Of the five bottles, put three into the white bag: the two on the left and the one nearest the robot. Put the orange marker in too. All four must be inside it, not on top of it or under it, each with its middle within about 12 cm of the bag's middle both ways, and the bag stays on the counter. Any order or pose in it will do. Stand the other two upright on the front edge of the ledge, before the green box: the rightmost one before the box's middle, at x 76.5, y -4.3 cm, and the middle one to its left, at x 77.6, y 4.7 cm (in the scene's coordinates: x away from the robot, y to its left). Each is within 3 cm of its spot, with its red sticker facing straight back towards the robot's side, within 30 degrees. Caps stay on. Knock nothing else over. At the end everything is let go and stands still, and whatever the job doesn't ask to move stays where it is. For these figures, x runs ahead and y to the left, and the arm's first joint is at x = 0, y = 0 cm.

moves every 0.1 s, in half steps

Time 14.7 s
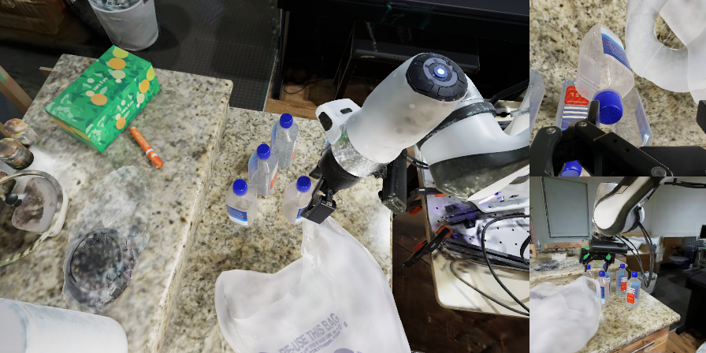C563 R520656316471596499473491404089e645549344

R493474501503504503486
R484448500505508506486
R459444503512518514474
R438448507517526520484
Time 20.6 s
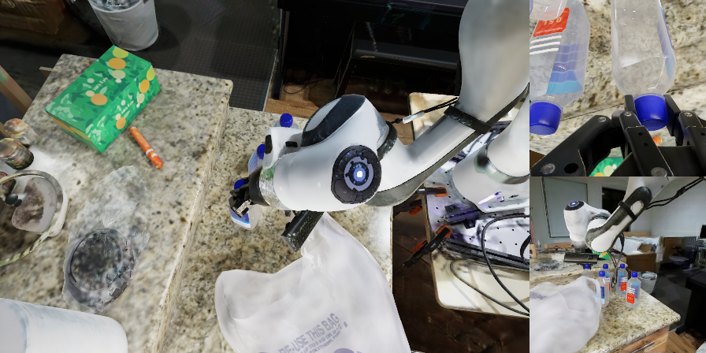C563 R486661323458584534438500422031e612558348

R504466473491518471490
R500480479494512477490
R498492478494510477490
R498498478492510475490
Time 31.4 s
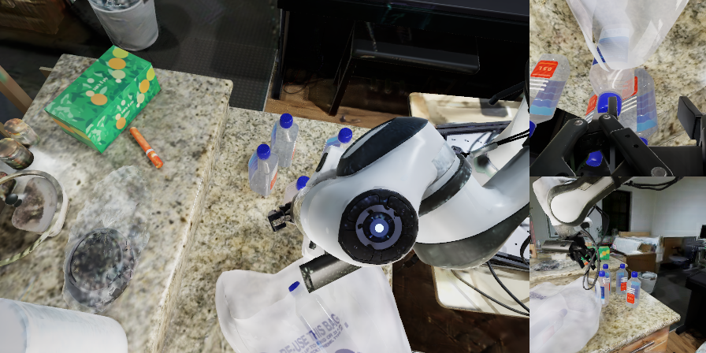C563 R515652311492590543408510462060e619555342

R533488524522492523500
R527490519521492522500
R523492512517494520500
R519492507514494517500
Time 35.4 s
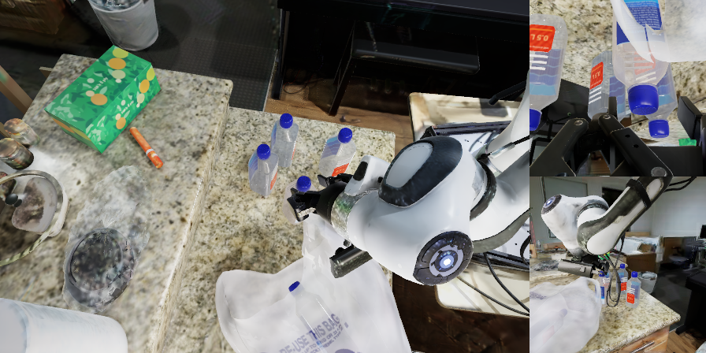C563 R520658324472575560410501456060e629552341

R488544529496496501500
R491530518496496501500
R496516508494496502500
R500510503495496504500
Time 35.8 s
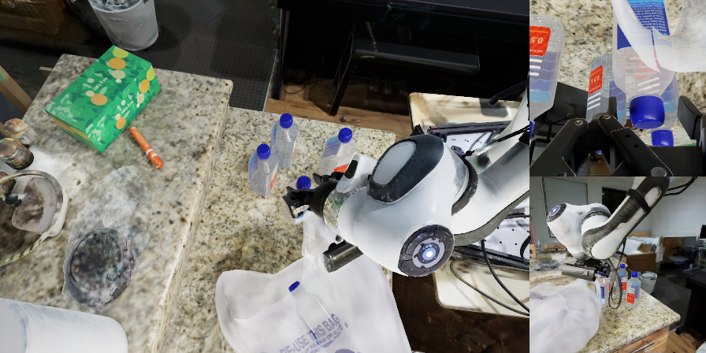C563 R519662326472575560410502456060e626553342

R501508504495496504500
R501508504
R504506507497498503460
R504500507498498501460
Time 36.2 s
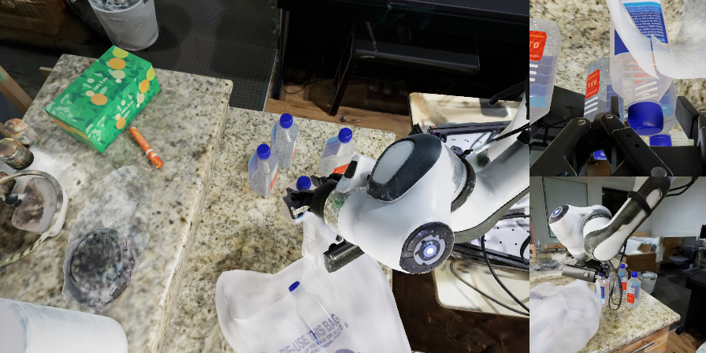C563 R519664326471576558411500454057e626553342

R504496507498500501460
R503494503500500500460
R501494502500500500463
R502498499500500500467
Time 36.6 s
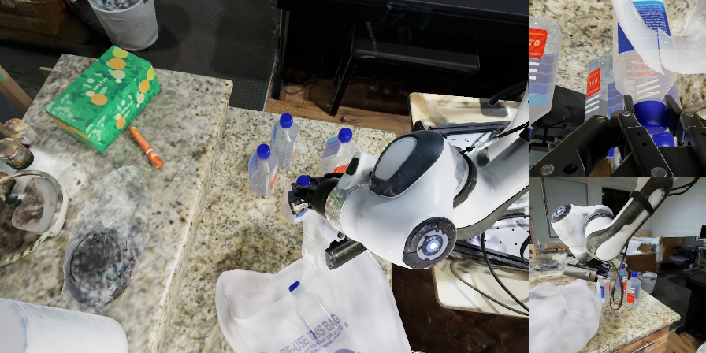C563 R519663327470576558411499454033e628552342

R502500499500500500468
R500500497499500498468
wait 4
R480488498495502494490
R462476498488504489490
R442478494479506484490
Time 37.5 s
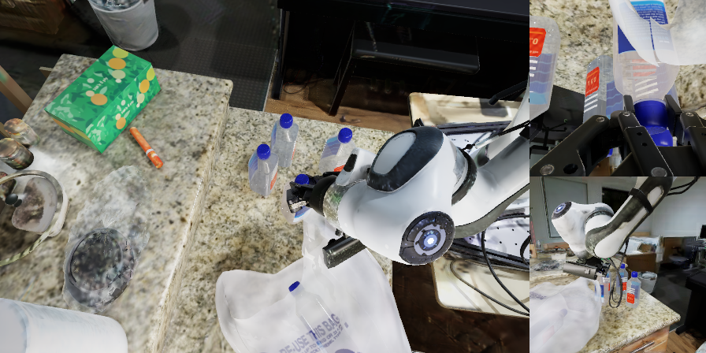C563 R517661327471578556411499455033e628552342

R431484490476506481490
R430498485475506479490
R445512484480504483490
R455514478483504483490
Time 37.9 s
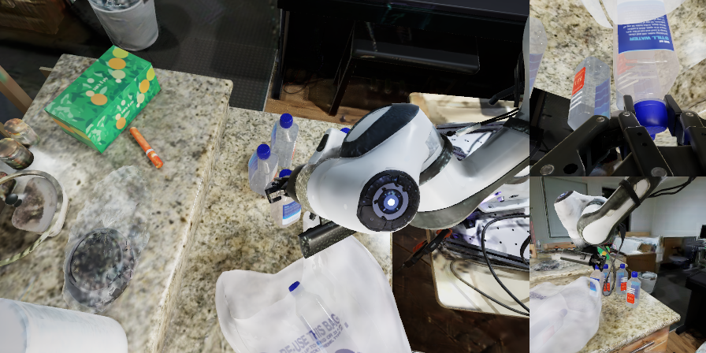C563 R509658327477585548409499458033e623554344

R465512477484502484490
R471506475486502486490
R475502479487502485490
R477500482488502486490
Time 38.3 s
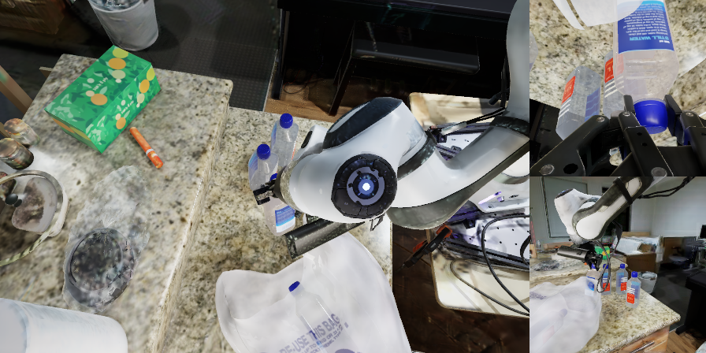C563 R505658324480589542409499459032e619555344

R481502484490502485490
R483502486490502485490
R487504488493502485490
R491506489494502487490
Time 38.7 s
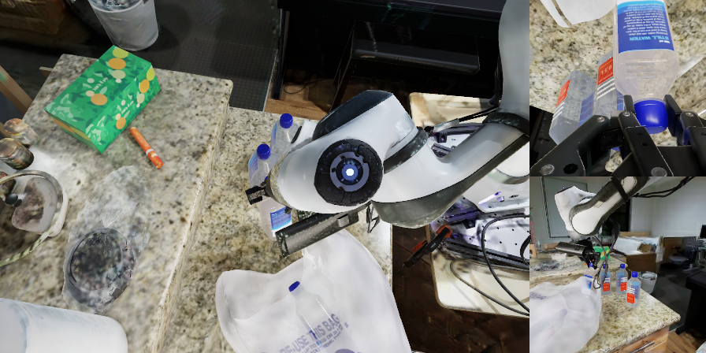C563 R503656322482591538409499459032e617556345

R496508493498502488490
R499510496498502488490
R502510496499500490490
R502510496499500490490
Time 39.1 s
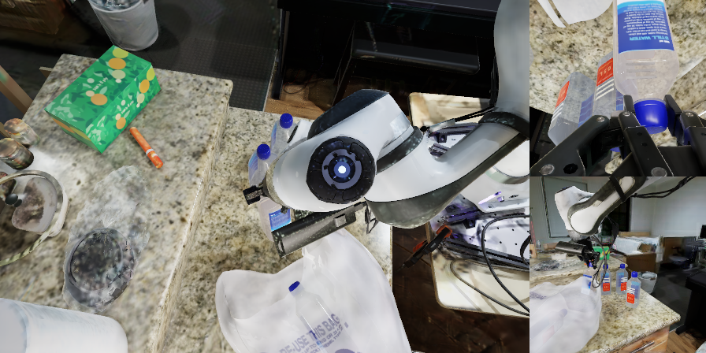C563 R502657322484591537409501460032e616556345

R500508494499500493490
R500506494
R500502494
R502500496
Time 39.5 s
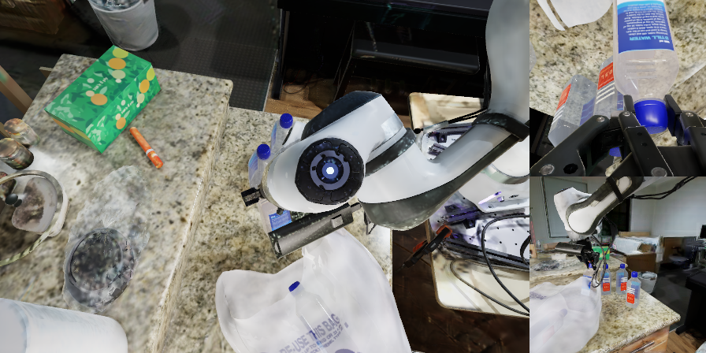C563 R502658322487592537409503460032e614557345

hold
hold
hold
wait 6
R486484483486502493490
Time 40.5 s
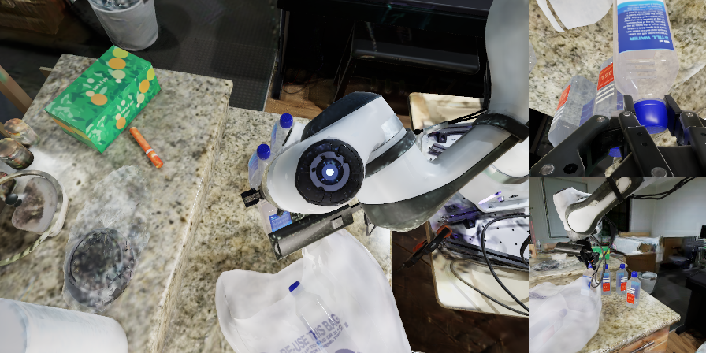C563 R502658321487592536409503460032e614557345

R470470465474504488490
R456462451462506482490
R441466445456506482490
R435492445452506480490
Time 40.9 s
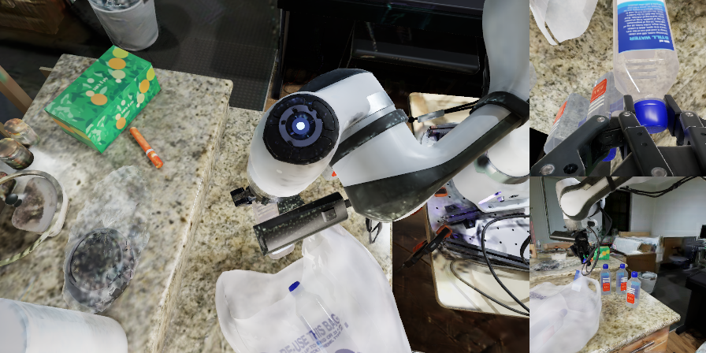C563 R500652315493597523408503462032e612558346

R434518446451506479490
R437546453449506477490
R440564459449506477490
R446576467449506477490
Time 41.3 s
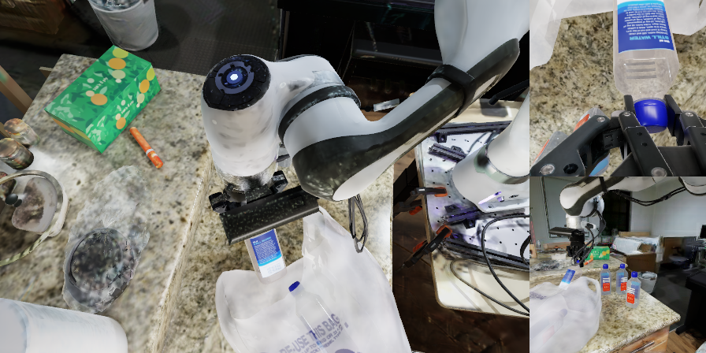C563 R493655308503600499407503464032e602564349

R451580470449506477490
R463580474449506477490
R469576476448504478490
R480572473449504477490
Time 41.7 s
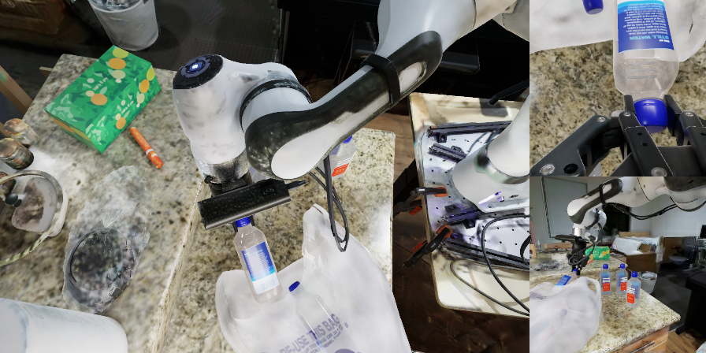C563 R489667304516594471406505465032e591574355

R487568469449502477490
R497564450451502476490
R504562434453502475490
R504546442465502480490
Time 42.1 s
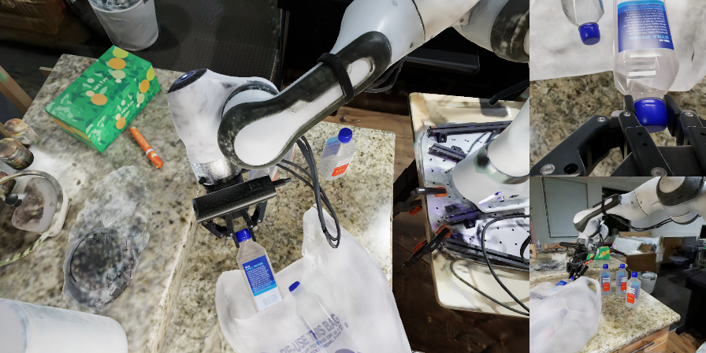C563 R490676297526583450407507464032e584583361

R507540437472504482490
R510532429476504484490
R517530421477504482490
R511526441484504487490
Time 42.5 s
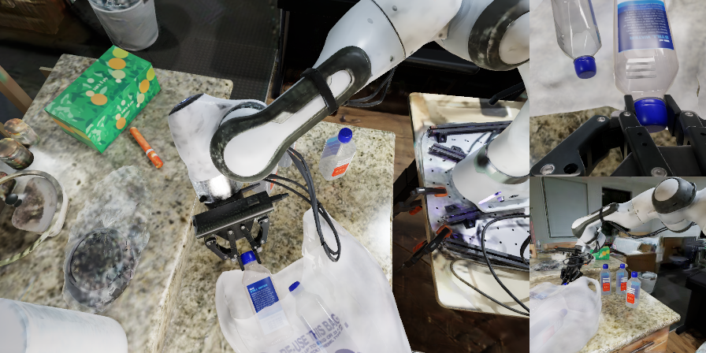C563 R492680288531575441407509463032e580589361

R516534442487504488490
R521540441488506489490
R526544434488506489490
R519542448492506491490
